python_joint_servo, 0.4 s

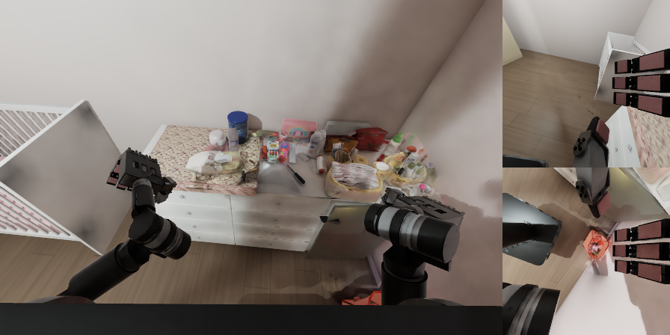R joints 118 -97 -102 -114 -73 104 16, 407 -488 246, 64 -9 -77, -49 -82 -31, 62, tips -28 90 162, -22 154 180, -28 176 156, -24 197 129. L joints 60 97 -34 -92 56 95 -20, 525 384 278, 40 -9 -91, -39 -92 -8, 61, tips -25 -98 158, -22 -160 172, -29 -182 148, -27 -201 120. Torso joints 26. Base. Camera 111 -2 862, 68 -1 -73, 0 -100 1
right.servo_j([2.066, -1.686, -1.774, -1.994, -1.266, 1.807, 0.280])
right.gripper.move(0.062)
right.move_thumb(-0.028, 0.090, 0.162)
right.move_index(-0.022, 0.154, 0.180)
right.move_middle(-0.028, 0.176, 0.156)
right.move_ring(-0.024, 0.197, 0.129)
left.servo_j([1.052, 1.694, -0.587, -1.612, 0.977, 1.653, -0.341])
left.gripper.move(0.061)
left.move_thumb(-0.025, -0.098, 0.158)
left.move_index(-0.022, -0.160, 0.172)
left.move_middle(-0.029, -0.182, 0.148)
left.move_ring(-0.027, -0.201, 0.120)
torso.move(0.026)
base.move(0.000, 0.000, 0.000)

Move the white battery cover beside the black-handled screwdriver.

right.gripper.move(0.061)
right.move_thumb(-0.029, 0.090, 0.162)
right.move_index(-0.022, 0.153, 0.179)
right.move_middle(-0.028, 0.176, 0.155)
right.move_ring(-0.025, 0.196, 0.129)
base.move(0.019, 0.005, 0.015)
